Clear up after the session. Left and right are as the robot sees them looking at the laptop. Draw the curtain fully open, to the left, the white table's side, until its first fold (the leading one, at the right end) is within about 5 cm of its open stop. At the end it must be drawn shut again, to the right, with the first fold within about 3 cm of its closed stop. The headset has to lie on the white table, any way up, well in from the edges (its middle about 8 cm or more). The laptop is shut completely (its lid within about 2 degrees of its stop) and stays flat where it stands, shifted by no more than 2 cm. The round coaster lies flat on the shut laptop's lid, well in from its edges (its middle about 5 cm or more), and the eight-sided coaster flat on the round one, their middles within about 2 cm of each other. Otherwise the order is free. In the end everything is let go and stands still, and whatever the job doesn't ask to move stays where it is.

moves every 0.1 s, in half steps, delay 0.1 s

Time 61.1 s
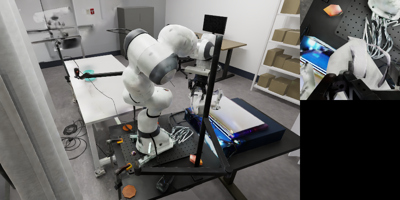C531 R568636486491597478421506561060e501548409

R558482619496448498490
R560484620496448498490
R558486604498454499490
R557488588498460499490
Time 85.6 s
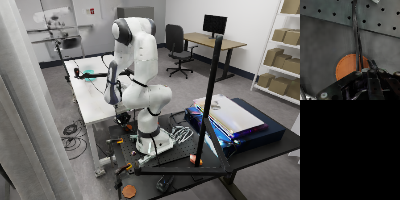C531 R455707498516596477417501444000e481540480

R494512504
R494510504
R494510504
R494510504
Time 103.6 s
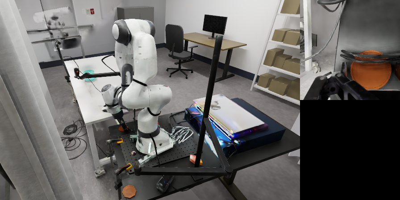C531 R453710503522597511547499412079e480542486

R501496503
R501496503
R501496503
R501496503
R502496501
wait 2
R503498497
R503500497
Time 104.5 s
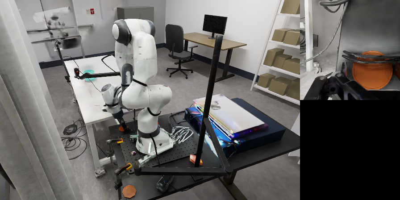C531 R453709504522597511547500411079e480542485

R504500495
R503500495
hold
hold
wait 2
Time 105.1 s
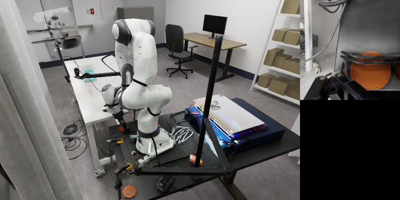C531 R454709504523597511547499412079e480542485

hold
R498502499
R498504499
R498504499499500502460
R498504499499500502460
R498504499499500502460
R498504499499500502460
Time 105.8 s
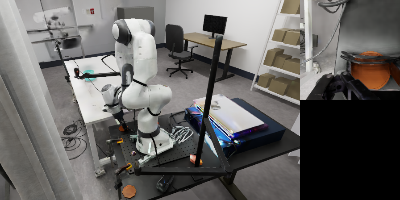C531 R454709504523597511547500412066e480542485

R496504498499500502460
R496504498499500502460
R496504498
R496504498
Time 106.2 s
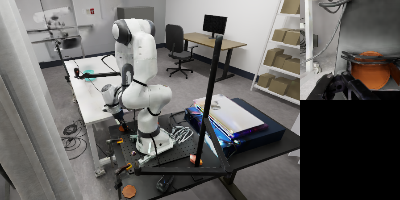C531 R454709504522597512547500412065e480542485

R496504498
R496504498
R496504498
R497504497
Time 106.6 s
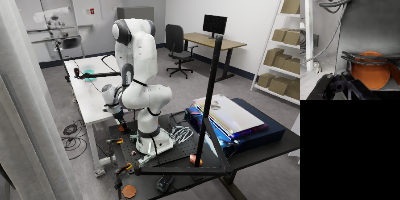C531 R454709504522597512547500412065e480542485

R497504497
R497504497
R497504497
R497504497
R497504497
R497504497
R495500497
R493496497
R481494493
R469494490
R456492486
R448492485
R445478490499504497490
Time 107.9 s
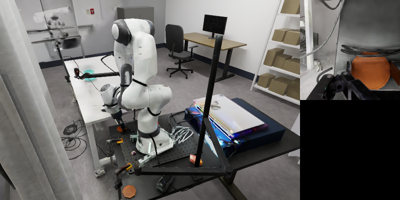C531 R450709502521597511545500411065e479542484

R445464495500508496490
R456448504501512494490
R466432513505514494490
R484434517505510494490
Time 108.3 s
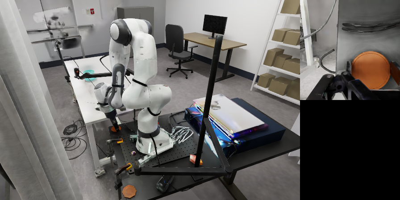C531 R440706499521598506539498408065e477541480

R496438518507508494490
R509456515507502494490
R516470509505498494490
R521482503503498493490
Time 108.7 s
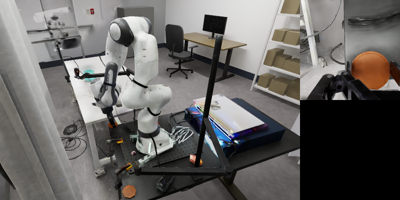C531 R436699501521598507533500406065e478538471

R521486498501498494490
R518488499501496494490
R518488499501496494490
R514488502503496495490
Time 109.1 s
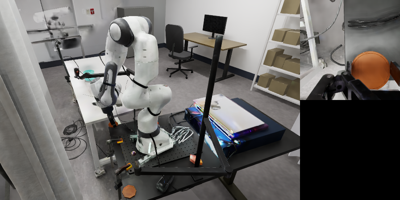C531 R437699501522597507533499406065e478537470

R510490502
R505494503
R504498502
hold
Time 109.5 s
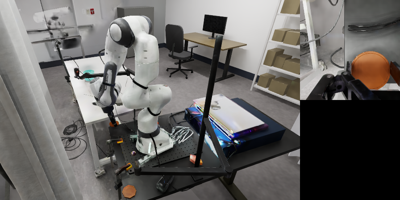C531 R439697501524597509535500406065e479537467

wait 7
R496502498
R496502498
R496502498
R496502498
R496502498
R496502500
R496500500
R496500500
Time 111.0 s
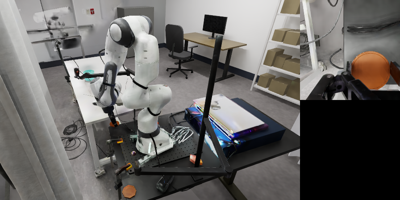C531 R439697501524597508535499406065e479537466

R496500500
R497500501
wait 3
R499454502500516500490
R499410506500530500490
R500346513504546500490e574490296
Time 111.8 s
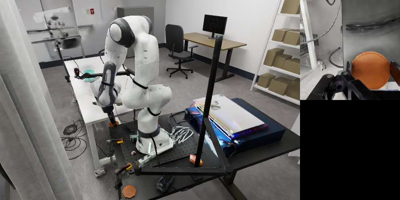C531 R439697501524597504530497405065e480536464

R500294520510554498490e600500262
R500264520513558500490
R503256517515562500490
R512262517513566501490
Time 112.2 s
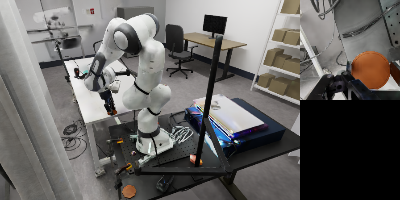C531 R437671504526597496501495400065e488536441

R519270515510570502490
R529280524506574501490
R535286534504576500490
R544292544502576501490
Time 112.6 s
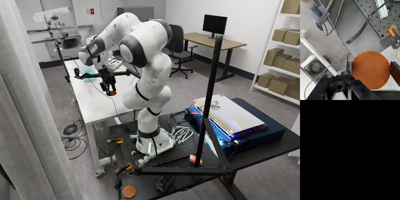C531 R440637507523597492469500405065e496540423

R547296552500578500490
R557302559501578498490
R566304563500580496490
R591322570498582495490
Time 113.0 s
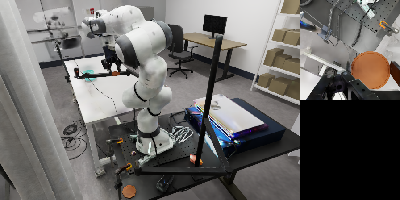C531 R446608515516597485436499423065e494540422

R614340577498586495490
R649380579496586494490
R673412579496586494490
R689450571495582491490
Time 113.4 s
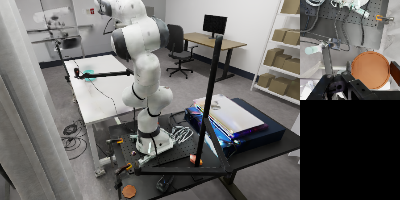C531 R464585526508598480411497454065e490538428

R695472565495580491490
R699488556494578493490
R699494550494578493490
R700510534494576493490
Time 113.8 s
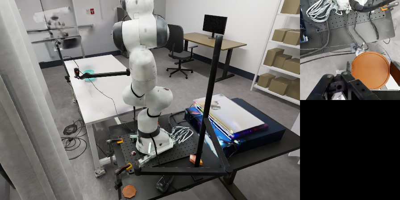C531 R493582536499597477400497492065e490536437

R700524524496574494490
R694548499497564492490
R689566477497554492490
R676586451497546492490
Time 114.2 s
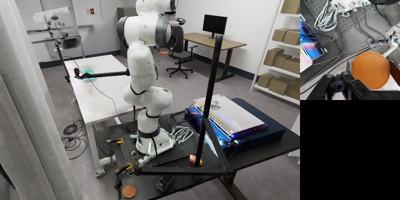C531 R524587539490597477403496525065e493535444

R665602433497540492490
R657612420499536493490
R654616414499534493490
R654616414498534495490
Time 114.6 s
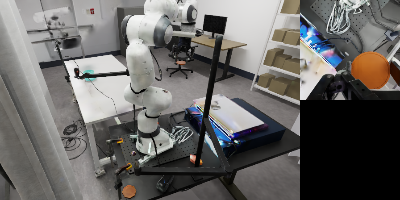C531 R550602531487597479411498546065e496534446

R654616414498532495490
R655616417498532495490
R657616418497532497490
R658616419495532496490
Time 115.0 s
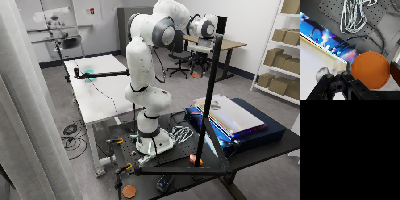C531 R574619519483597483421497561065e500534449

R659616421495532497490
R660616424495530497490
R662614429495532497490
R666612435496532498490
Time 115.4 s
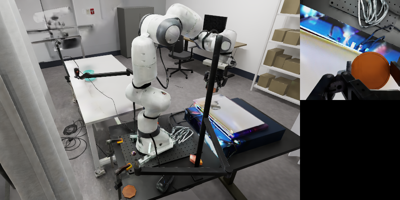C531 R597637505482597485432499574065e510536459

R670610437496532500490
R655612446496528500490
R638614453496524500490e613584618
R598604474495516497490e584574600
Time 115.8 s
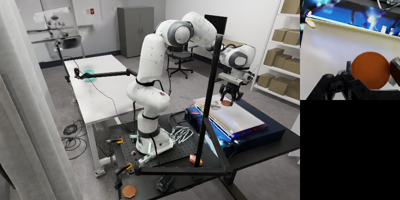C531 R619654494479597489446498584065e526542473

R563592492495508497490
R536570508493502497490
R520552514
R515530511
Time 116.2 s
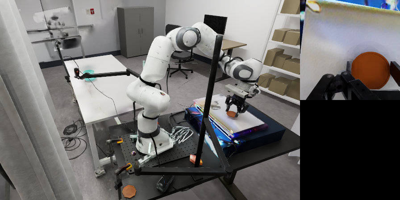C531 R627670491477597489450498587065e536551483

R512516508e498516532
R510504507e495510526
R508500506
R506500505
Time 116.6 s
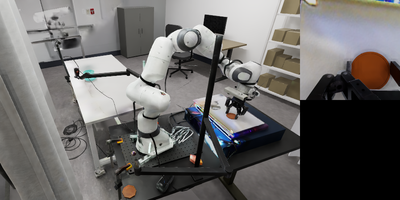C531 R628674491477597488450499587065e538553486

R506500505
R506500505
R505500504
R503500503
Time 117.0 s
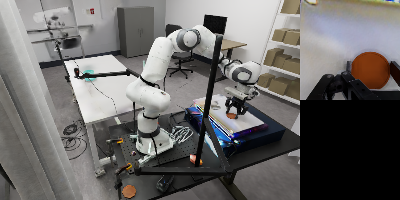C531 R629674492478597488450499587065e537554488

hold
hold
hold
hold
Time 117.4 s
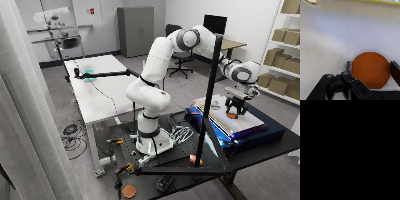C531 R629674492478597487450500586065e537554488

hold
hold
R500500500500500500514
R500500500500500500513
R500498500500500500513
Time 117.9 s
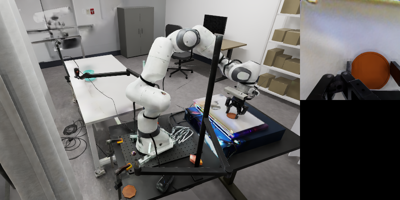C531 R629674492479597487450500586068e537554488

R498498499500500500507
R495458502
R492418503
R471374511502498501509
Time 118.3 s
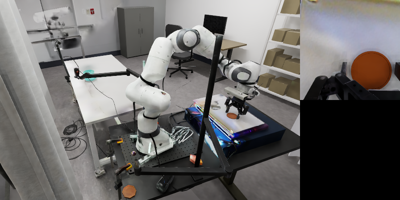C531 R630673492480597487450501586078e536554488

R448338518502496501509
R408338533504490500506
R375350546507482499500
R348374553508478497500
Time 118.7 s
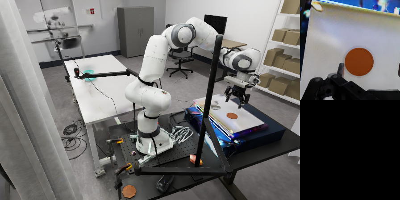C531 R626654497482597487446501584087e529547482

R330394554510476498500
R325404552510474498500
R325406550511474496500
R329404547511472496500
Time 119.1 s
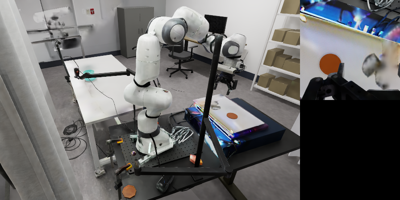C531 R607639508485598488435500576087e515537465

R334402545510472493500
R339402543510474493500
R345402541509474491500
R349404536507474490500e457516377
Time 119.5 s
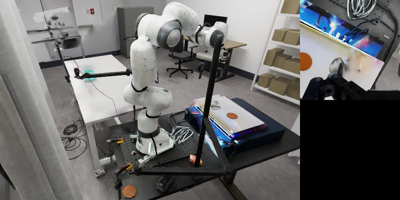C531 R584625520488599492425496566087e506535447

R354406536505474489500e466518392
R356408535505474489500
R362410533504474486500
R365410535504476486500
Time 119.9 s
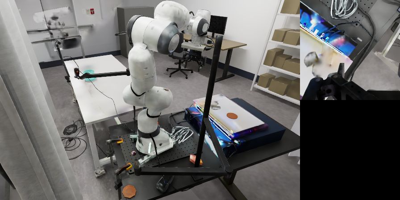C531 R562611531491600496416495553087e501536435

R367410536504476486500
R365410535505476489500
R364408537504476491500
R359412530506474492500
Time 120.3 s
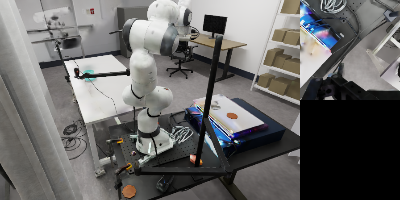C531 R541599540497600499408498539087e499538430

R355418524506472492500
R347428511505466494500
R343434501507460494500
R341444487506456496500
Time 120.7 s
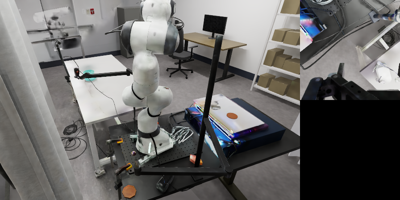C531 R517588547499600503402499522087e499538428

R342452476508452497500
R342458465508448497500
R346460458509448495500
R347462450509448495500
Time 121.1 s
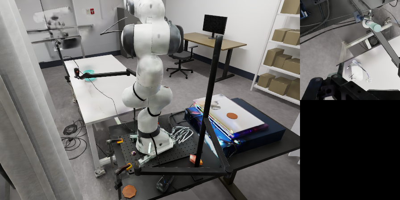C531 R491582547498600508400498497087e501539426

R348464443510446498500
R351466436512446499500
R355464433513446501500
R355464432513448501500
